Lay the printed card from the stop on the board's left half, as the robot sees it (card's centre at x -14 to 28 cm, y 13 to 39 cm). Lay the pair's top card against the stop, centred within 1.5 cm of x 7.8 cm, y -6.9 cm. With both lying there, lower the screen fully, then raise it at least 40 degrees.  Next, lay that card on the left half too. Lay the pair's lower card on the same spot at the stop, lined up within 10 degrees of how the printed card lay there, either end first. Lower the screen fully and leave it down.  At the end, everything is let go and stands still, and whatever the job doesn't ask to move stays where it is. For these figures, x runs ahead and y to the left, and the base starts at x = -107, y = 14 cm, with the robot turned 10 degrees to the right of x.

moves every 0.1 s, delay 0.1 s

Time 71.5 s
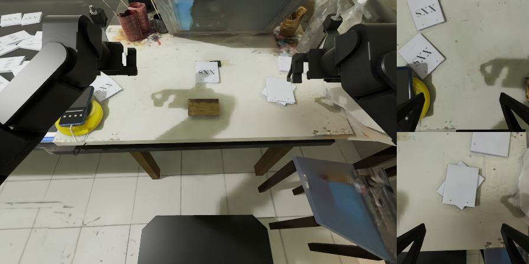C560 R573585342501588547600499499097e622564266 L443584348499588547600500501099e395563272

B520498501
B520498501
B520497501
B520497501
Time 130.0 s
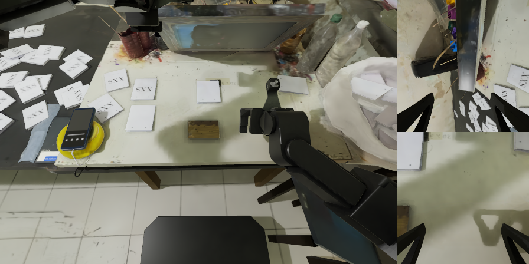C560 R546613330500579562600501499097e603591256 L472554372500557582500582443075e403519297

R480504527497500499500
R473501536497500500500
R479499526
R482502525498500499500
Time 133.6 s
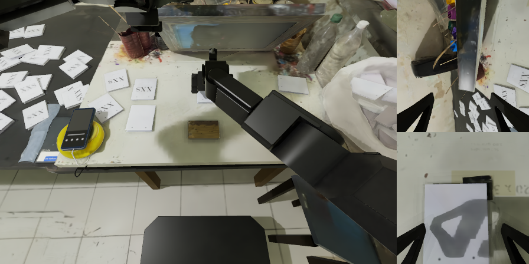C560 R513626372501588547600500499097e562578293 L472554372500557582500582443075e403519297

hold
R497499500
R498498500
hold
hold
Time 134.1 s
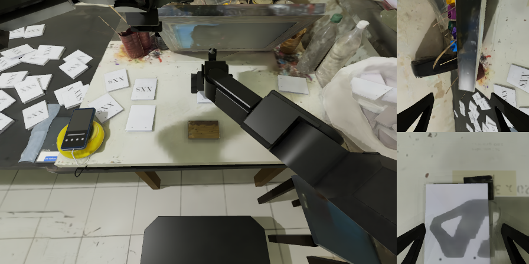C560 R513626372501588547600500499098e561578293 L472554372500557582500582443075e403519297

hold
R496501501
R491502502
R492506501
R495509500
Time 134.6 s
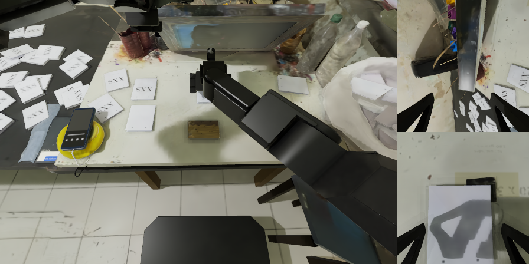C560 R511626373501588548600499499098e560578294 L472554372500557582500582443075e403519297

R501510499
R503511498
R501509498
R500509497
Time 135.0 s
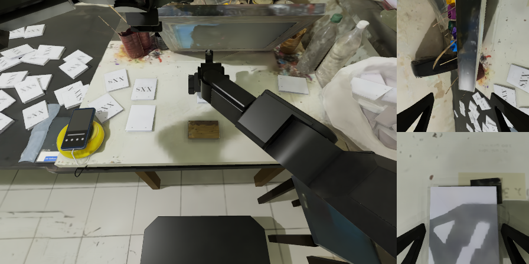C560 R510628373501588548600499500098e558578294 L472554372500557582500582443075e403519297

R500507497
R500506496e502498502
R500505497498500501495e502498502
R503502500500499498495
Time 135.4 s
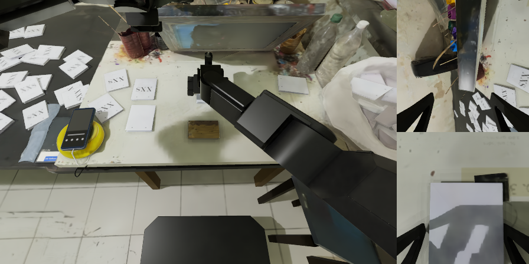C560 R509630373499588547600501499098e558578294 L472554372500557582500582443075e403519297

R505500501500501499495
R505501501500501499490
R503501500500500500495
R503501500500500500490
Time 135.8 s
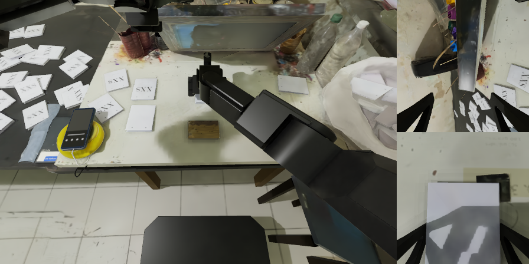C560 R509630372500588547600500501088e558578294 L472554372500557582500582443075e403519297

R503501500500501500492
R503501500500501500495
R502501499500500500495
R500501499500500500505
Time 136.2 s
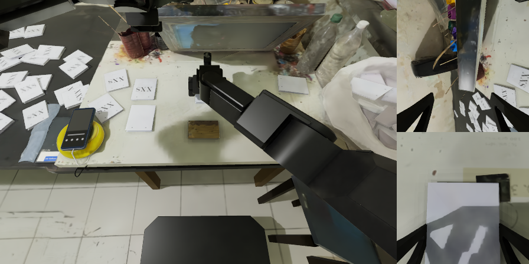C560 R509630372500588547600500500087e558578294 L472554372500557582500582443075e403519297

R498501498
R497500497
R495500497
R495499498
R495499498
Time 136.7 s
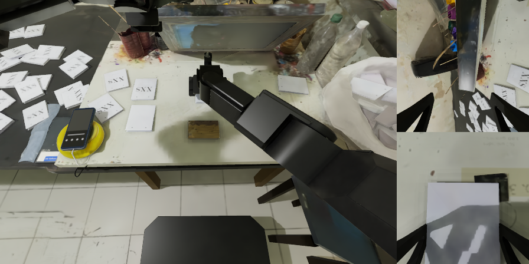C560 R509630372501588547600500500087e558578294 L472554372500557582500582443075e403519297

R495499498
R495499498
R495500498
R496501498
R497501498
R498501498
R498501499
R498501499
R498501498
R498501498
R498501499
R498501498
R498501498
R499501499
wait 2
R498501498
R497502496
R497501497499500500514
R498502497499500500514
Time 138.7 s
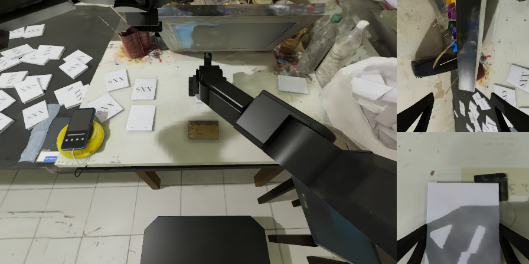C560 R509630372501588548600499499088e557578294 L472554372500557582500582443075e403519297

R499501499500500500511
hold
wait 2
R504486492
R510471484
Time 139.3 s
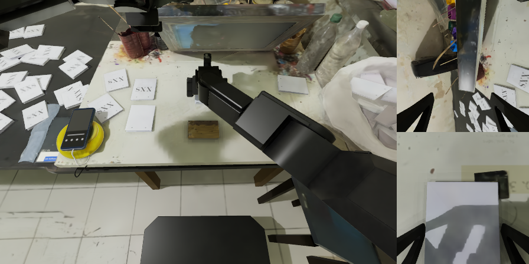C560 R508630371502589546600499498097e558578293 L472554372500557582500582443075e403519297

R517468481503498501500
R528472484504500500500
R526480481
R522483479504499501500
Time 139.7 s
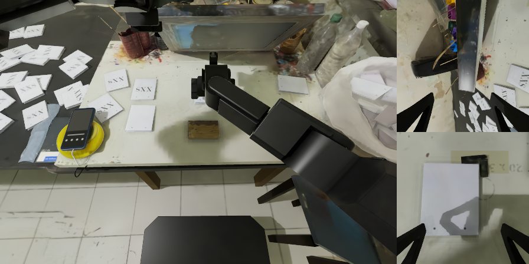C560 R514623361502589545600498499097e568581290 L472554372500557582500582443075e403519297

R523483479506499501500
R527485480506500500500
R528488479505500500500
R528487478506500501500
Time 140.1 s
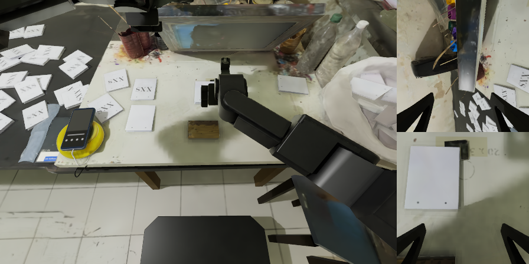C560 R521620352502588548600499499097e578583285 L472554372500557582500582443075e403519297

R528488479506500500500e536497486
R529489479506500500500e536495485
R528487479506499500500
R527489478505500500500
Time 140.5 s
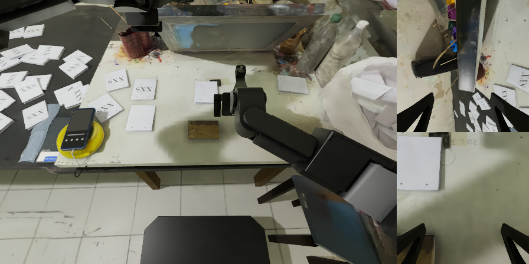C560 R532618342501584554600499499097e591584278 L472554372500557582500582443075e403519297

R529490478506500500500
R528489479506500500500
R528489480505500500500
R519489490504500500500
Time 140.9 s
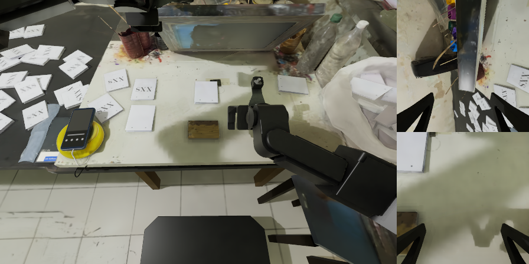C560 R541617331501582558600499500097e602585269 L472554372500557582500582443075e403519297

R516488494504501501500
R517488495505502501500
R520490493504502500500
R519491496504501499500
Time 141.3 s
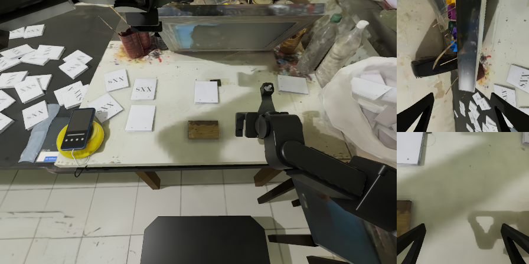C560 R545616326500580560600500501097e607585263 L472554372500557582500582443075e403519297

R515489500504501500500
R514490500503502500500
R513490500503502500500
R512490500504501500500
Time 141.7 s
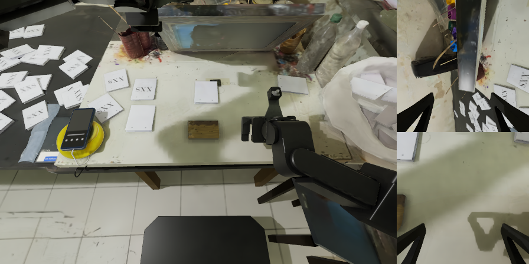C560 R548616323500579561600500501097e610584260 L472554372500557582500582443075e403519297

R514490500504501499500
R513492500502502499500
R510491504502502500500
R507492505
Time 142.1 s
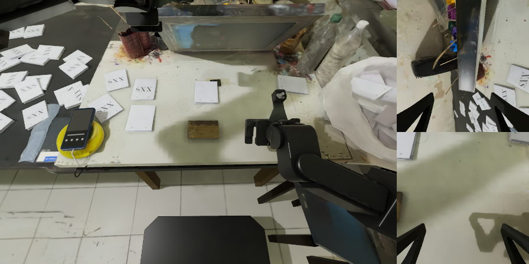C560 R550615321500578563600499500097e612584258 L472554372500557582500582443075e403519297

R508492505
R507493505
R508492506
R506494505
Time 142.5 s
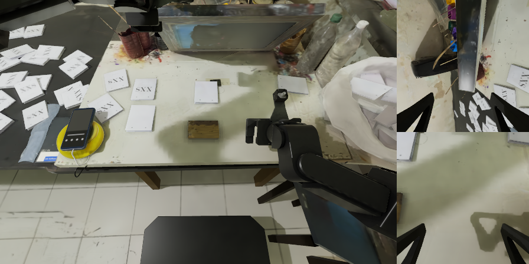C560 R551615322501578563600500500097e613584257 L472554372500557582500582443075e403519297

R503495504
R501497502
R500497502
R501497502
R501498502
R501498502
R500498501
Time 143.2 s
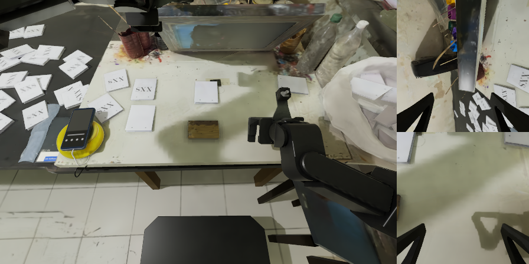C560 R552614322501577563600500499097e613583257 L472554372500557582500582443075e403519297

hold
hold
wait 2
L500511510499500500495
L500523519500500500495
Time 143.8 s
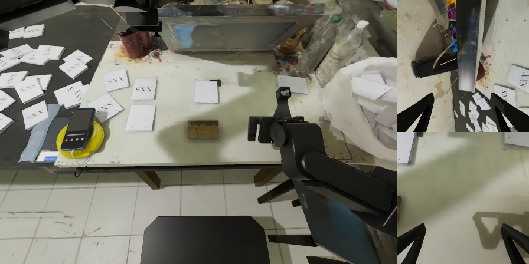C560 R552614322501577564600500499097e613583257 L473554372500557583500583443074e403519297

L498530522
L499540503495499500490
L499546488494499501495
L500537485495500501490
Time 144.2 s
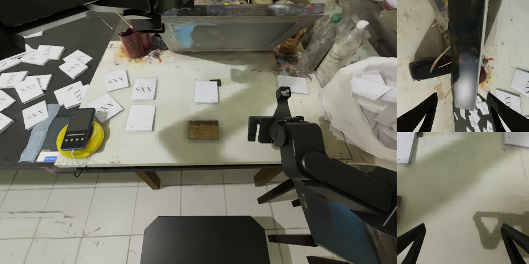C560 R552613322501577564600500499097e613583257 L472561378500556583501583444063e405522299

L502533477493501500493
L503533469491502500494
L503538465490502500500
L503541464490502500500e493524492
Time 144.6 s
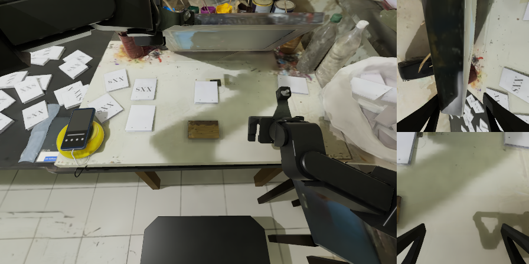C560 R552613322501577564600500499097e613583257 L472568373499560580502580440055e404526298

L503545463488502500500e494525492
L503543465489502500500
L502541468490502500500
L502542468490502500500
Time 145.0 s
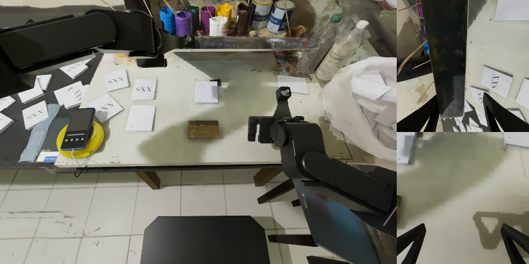C560 R552613322501577564600500499097e613583257 L472579364499567574501574433055e402532295

L501542468489501501500
L501546468488501501500
L501546471489502500500
L500542473490501500500
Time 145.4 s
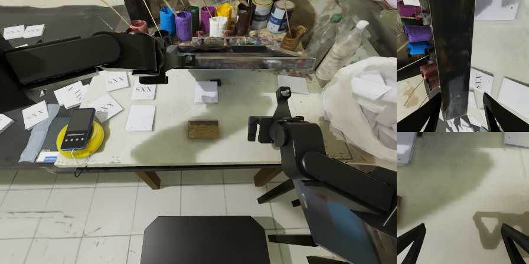C560 R552613322501577564600500499097e613583257 L473589357500573568501568427055e402536294

L499545473489501501500
L500546474489501501500
L500543477490501501500
L498546478489500501500e503524494
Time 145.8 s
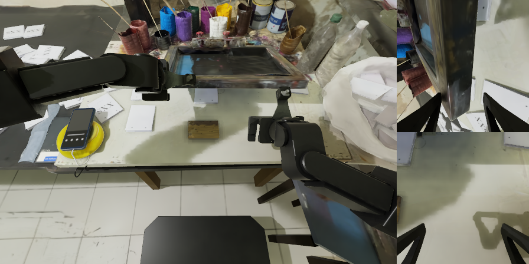C560 R552613322501577564600500499097e613583257 L473601350500579561500561421055e402541293

L498548481489499501500e505525494
L499544484490499500500
L498540487492499501500
L498538489493499501500
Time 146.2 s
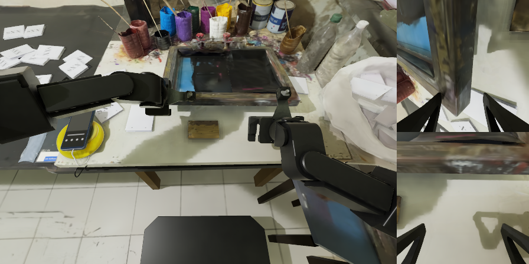C560 R552613322501577564600500499097e613583257 L472613346501585553500553415055e403547292

L499538488494499501500
L498534489496499501500
L498526490
L499521491
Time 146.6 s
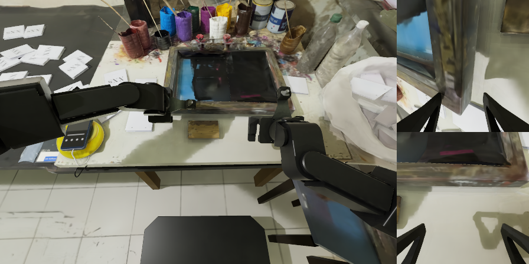C560 R552613322501577564600500499097e613583257 L472623345500587550500550413055e406551292

L498517492
L499516492
L499514492
L499514492
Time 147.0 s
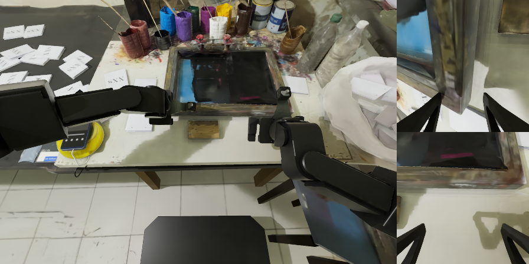C560 R552613322501577564600500499097e613583257 L472625344500587549500549413055e406552292

L499501491
L499490489
L502475480
L503462474
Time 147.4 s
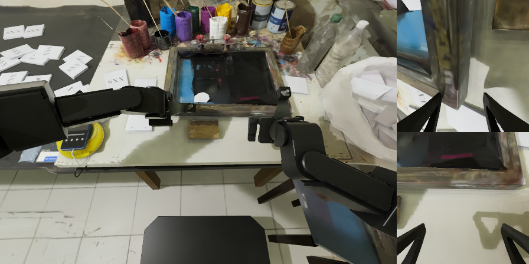C560 R552613322501577564600500499097e613583257 L472624342497588547500547412055e405551291

L504452472501502497500
L506450470501503497500e481488489
L507468479501503498500e489495492
L507486490501502497500
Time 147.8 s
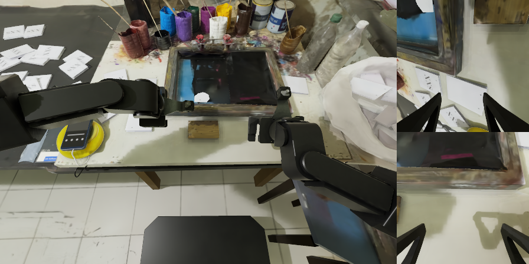C560 R552613322501577564600500499097e613583257 L471609332498588547500547412055e399547288

L504498496
L503499496
L503499496
L503499496
L502500497
L501500498
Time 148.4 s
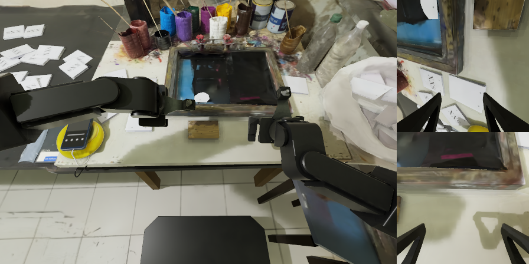C560 R552613322501577564600500499097e613583257 L472606331499588548500548412055e398547287

hold
L500501498
hold
hold
L499502499
L499502499
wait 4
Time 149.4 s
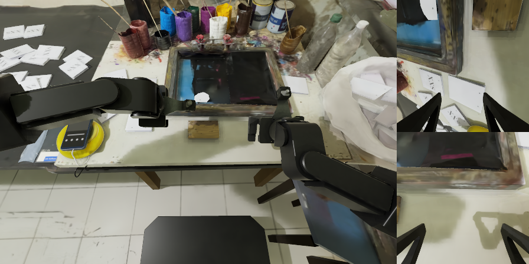C560 R552613322501577564600500499097e613583257 L472606331500588548500548412055e398547287

hold
hold
hold
hold
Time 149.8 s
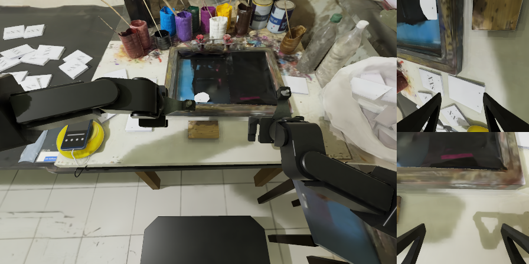C560 R552613322501577564600500499097e613583257 L472607331500588548500548412055e398547287

hold
hold
hold
hold
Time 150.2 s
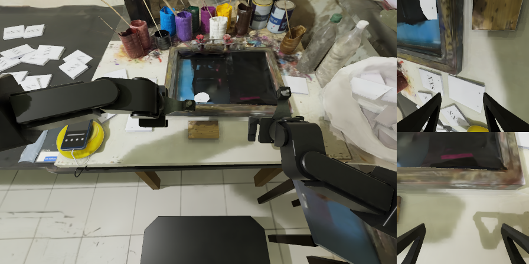C560 R552613322501577564600500499097e613583257 L472607331500588548500548412055e398547287

hold
hold
hold
hold
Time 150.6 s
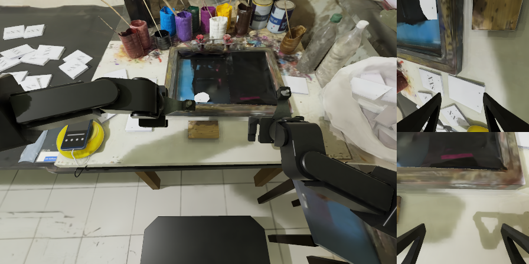C560 R552613322501577564600500499097e613583257 L472607331500588548500548412055e398547287

done
